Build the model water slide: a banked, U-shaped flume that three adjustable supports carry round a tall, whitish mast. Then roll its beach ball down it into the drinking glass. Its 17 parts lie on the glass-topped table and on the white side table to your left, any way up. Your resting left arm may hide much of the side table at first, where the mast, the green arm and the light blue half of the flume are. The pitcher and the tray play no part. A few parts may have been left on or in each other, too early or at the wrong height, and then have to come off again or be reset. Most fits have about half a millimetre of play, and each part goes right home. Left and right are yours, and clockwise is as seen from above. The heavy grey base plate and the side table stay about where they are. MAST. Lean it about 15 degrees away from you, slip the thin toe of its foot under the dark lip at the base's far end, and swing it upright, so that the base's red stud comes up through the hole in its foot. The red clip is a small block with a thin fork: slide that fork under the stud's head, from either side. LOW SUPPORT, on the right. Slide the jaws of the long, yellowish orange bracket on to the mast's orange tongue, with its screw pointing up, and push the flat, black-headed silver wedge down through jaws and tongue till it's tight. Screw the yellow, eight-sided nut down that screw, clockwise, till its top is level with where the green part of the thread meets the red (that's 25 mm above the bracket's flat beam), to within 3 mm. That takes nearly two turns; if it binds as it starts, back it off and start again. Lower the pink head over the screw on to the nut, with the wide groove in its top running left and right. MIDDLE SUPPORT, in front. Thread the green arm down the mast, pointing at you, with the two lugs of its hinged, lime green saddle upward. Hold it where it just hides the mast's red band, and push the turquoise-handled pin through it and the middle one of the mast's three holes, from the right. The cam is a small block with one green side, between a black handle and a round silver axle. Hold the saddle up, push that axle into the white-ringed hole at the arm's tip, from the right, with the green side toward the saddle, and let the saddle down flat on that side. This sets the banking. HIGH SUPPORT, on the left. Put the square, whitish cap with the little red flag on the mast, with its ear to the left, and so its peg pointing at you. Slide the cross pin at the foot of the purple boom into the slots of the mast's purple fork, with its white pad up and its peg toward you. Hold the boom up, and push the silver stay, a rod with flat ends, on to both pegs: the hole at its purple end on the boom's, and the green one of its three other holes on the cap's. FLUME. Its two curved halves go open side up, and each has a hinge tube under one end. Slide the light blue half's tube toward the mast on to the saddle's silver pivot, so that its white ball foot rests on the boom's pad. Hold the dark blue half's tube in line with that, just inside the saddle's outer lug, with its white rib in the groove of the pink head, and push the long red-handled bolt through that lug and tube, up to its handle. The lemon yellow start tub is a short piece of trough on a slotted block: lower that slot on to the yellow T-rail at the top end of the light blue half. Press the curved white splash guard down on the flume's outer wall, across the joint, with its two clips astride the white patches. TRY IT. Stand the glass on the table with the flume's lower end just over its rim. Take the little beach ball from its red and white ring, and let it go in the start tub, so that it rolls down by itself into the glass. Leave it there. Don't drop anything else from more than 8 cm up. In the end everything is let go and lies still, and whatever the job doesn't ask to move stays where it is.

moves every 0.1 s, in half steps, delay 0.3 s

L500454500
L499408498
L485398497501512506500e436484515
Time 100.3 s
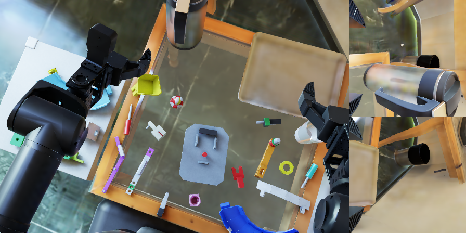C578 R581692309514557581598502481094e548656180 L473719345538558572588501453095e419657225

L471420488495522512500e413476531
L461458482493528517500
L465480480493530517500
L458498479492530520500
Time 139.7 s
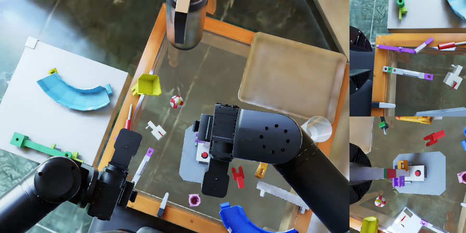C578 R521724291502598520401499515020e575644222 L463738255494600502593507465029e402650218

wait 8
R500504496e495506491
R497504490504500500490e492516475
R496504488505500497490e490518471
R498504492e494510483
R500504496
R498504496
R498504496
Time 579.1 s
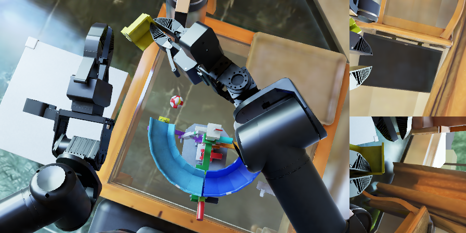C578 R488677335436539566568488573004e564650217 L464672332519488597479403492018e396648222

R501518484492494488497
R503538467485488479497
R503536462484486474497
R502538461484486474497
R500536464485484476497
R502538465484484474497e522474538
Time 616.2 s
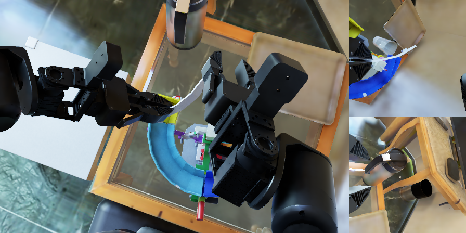C578 R521657309501561579591532474040e553657196 L496690292582557496518467407003e376616265

L525522435517522520497
L523520436517524520497
L520526434517524520497
L521526435518524518497
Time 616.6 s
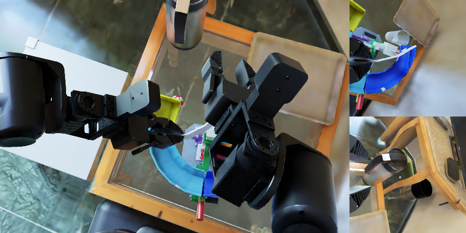C578 R521657309501561579591532474040e553657196 L501695279569572492508482402003e381621268

L512514458510516511497
L511514461510516511497
L511526456514520515497
L515516454509516509497
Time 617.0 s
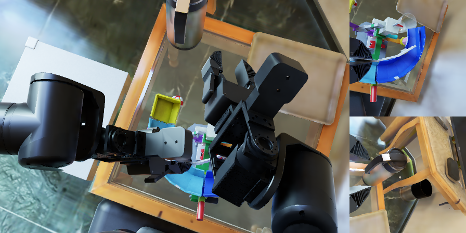C578 R521657309501561579591532474040e553657196 L504700266557581491494493400003e391629272

L509514469509512509497
L507518470510512511497
L511516465509512509497
L505514475508510507497
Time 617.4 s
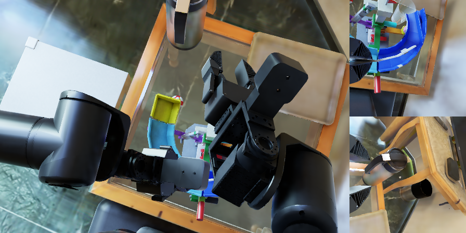C578 R521657309501561579591532474040e553657196 L506705259549587491483500401003e400634273

L503508485505508504497
L502512495e514496515
L502514499504502503497e512492514
L500516500
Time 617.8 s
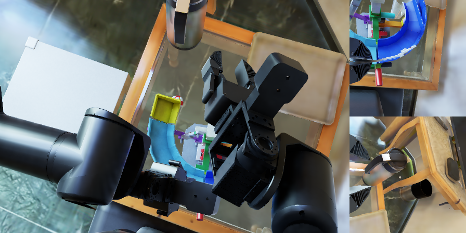C578 R521657309501561579591532474040e553657196 L508707252543590493476504403003e408638274

L501514497
L501514497503502501497
L503514496
L501510497
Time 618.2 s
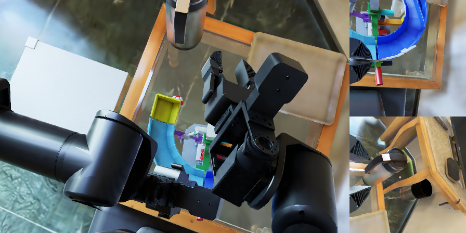C578 R521657309501561579591532474040e553657196 L508710252542591493474505404003e410638276

L498504501e506492512
Le506492512
L499502507
hold
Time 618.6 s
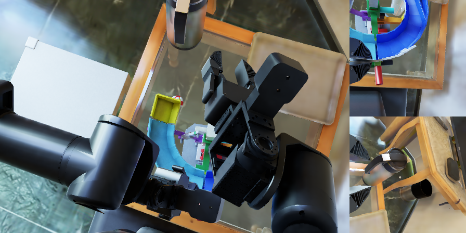C578 R521657309501561579591532474040e553657196 L508712251542591493473505404003e411638276

hold
hold
hold
hold
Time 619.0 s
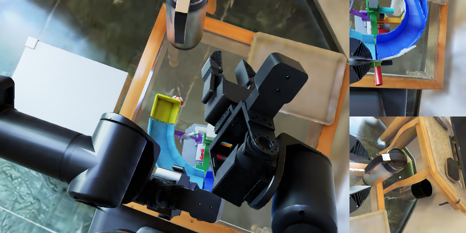C578 R521657309501561579591532474040e553657196 L508712251542591494473506404003e411638277

hold
L502504499499500503497
L502510499
L505510502
L504510500
L504508498
L504508498e505492511
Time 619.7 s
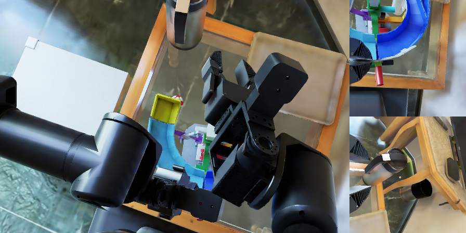C578 R521657309501561579591532474040e553657196 L508714251540591494473505404003e412638277

L502508499e506492512
L501508502
hold
hold
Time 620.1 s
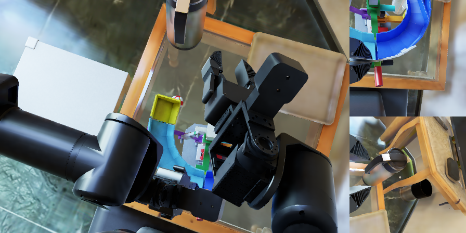C578 R521657309501561579591532474040e553657196 L509716251541591494473505404003e413637278

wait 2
L502502499
L500504500
L500506500
L500506500
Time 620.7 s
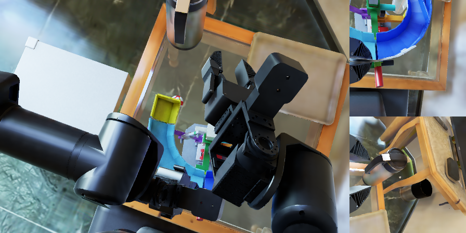C578 R521657309501561579591532474040e553657196 L509717251540591494473505404003e413637279

L500504500
hold
hold
hold
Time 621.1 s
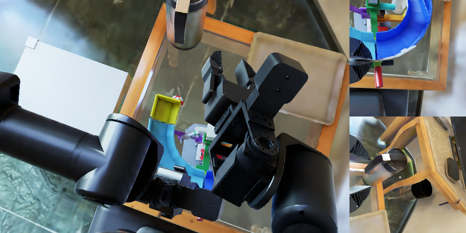C578 R521657309501561579591532474040e553657196 L509717251541591493473505404003e413637278

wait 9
L499502503499500498517
L499502503499500498517
L495502503501500502513
L499498498500500500505
L504496495
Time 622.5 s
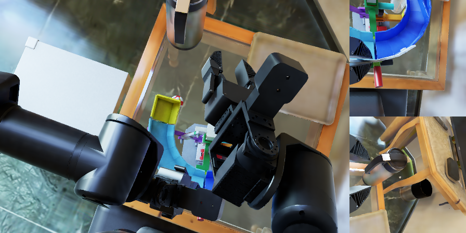C578 R521657309501561579591532474040e553657196 L509718251541591493473505404010e413637279

hold
hold
L487474502
L475448504
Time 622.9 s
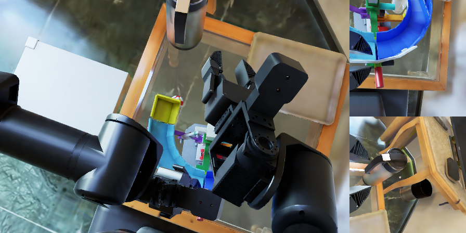C578 R521657309501561579591532474040e553657196 L509718251541591493473505404018e412637279

L463450519498496501521
L452460529494492501521
L461478525496492502515
L463492528496490502506
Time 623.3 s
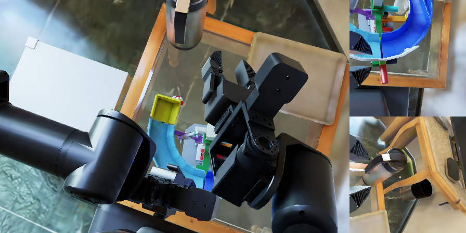C578 R521657309501561579591532474040e553657196 L505712251541591492474504404021e409634279

L448500531492486502500
L436504542491484505500
L464502525495492503500e469470500
L469510527495488503500
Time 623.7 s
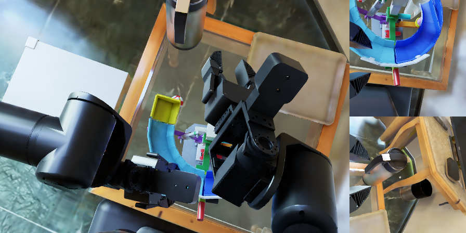C578 R521657309501561579591532474040e553657196 L496708257540591491480499402039e399628279

L454520533490482503500
L441526544489480505500
L452538543489480505500
L462548540491476505500
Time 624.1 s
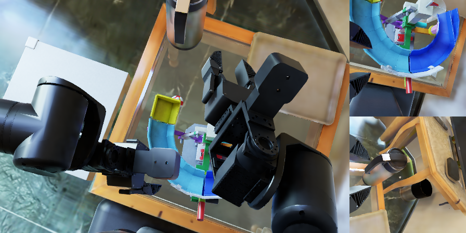C578 R521657309501561579591532474040e553657196 L487709263540591489490493401039e390622278

L465552536491478505500
L466552535491478505500
L466554538494476505500
L463556537494476505500
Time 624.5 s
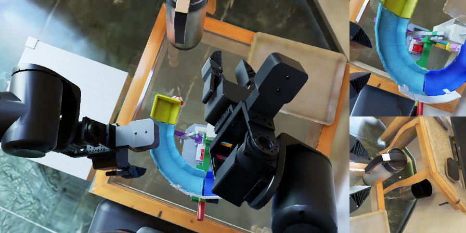C578 R521657309501561579591532474040e553657196 L478717271539591488505485401039e384619275

L477534521495486503500
L475532522496488502500
L470540533496482502500
L457550538496478505500
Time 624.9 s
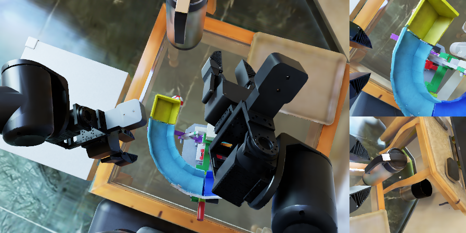C578 R521657309501561579591532474040e553657196 L472727278538592490521481404039e384620273

L475530522496486502500
L473528523499488503500
L466534533499482503500
L452544538497480504500
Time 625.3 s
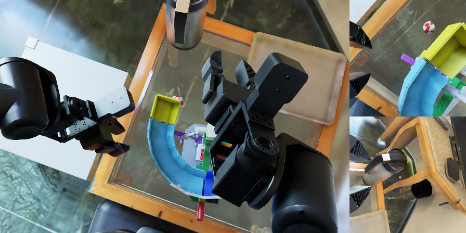C578 R521657309501561579591532474040e553657196 L466734284538592492532479408039e383621272

L473526521498488501500
L482528527500486500500
L483538545502480499500
L476542549503478501500
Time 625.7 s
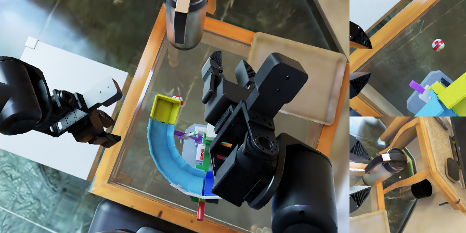C578 R521657309501561579591532474040e553657196 L459741290537593495542478412039e384622270

L510534542503484496500
L542530539504488491500
L559524537505488488500
L555522532503488489500
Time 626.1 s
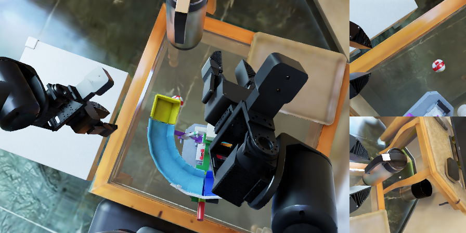C578 R521657309501561579591532474040e553657196 L456748299538592501553479418039e386626270

L560520530503488489500
L564518528503490489500
L565516525503488489500
L565516525503486487500
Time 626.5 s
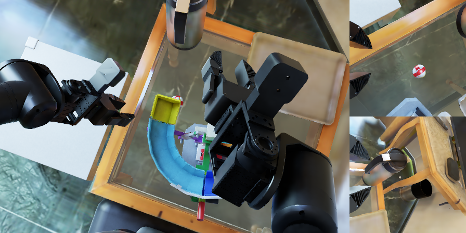C578 R521657309501561579591532474040e553657196 L467752306545589508558477422039e394633270

L560514521503488489500
L538510512502492495500
L530508509502492495500
L531508511501492493500
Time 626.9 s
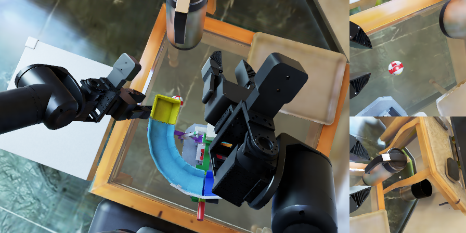C578 R521657309501561579591532474040e553657196 L481755312552584514562474426039e403639270

L533508508499492494500
L524506508500494496500
L519504506501496497500
L515504503501496497500
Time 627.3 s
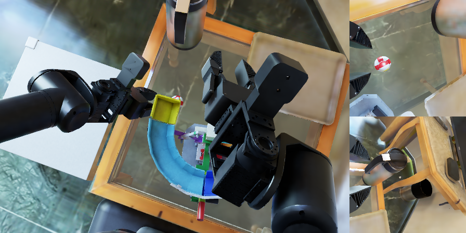C578 R521657309501561579591532474040e553657196 L488757314555582518565472429039e408642269

L516504505501496497500
L513504504499496498500
L515502503500496496500
L515502503
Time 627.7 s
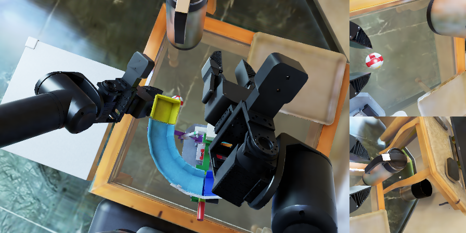C578 R521657309501561579591532474040e553657196 L492757316556580520566471431039e411644268

L507504501
hold
hold
hold
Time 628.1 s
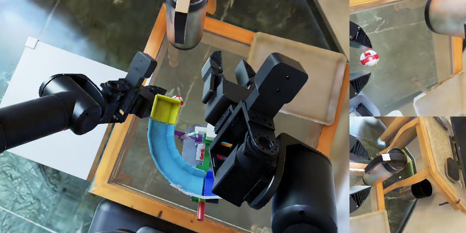C578 R521657309501561579591532474040e553657196 L495758316558579521567469433039e414645268

hold
L511512503503502501500
L518522504
L519524502503504501500
L505516502
L504514503
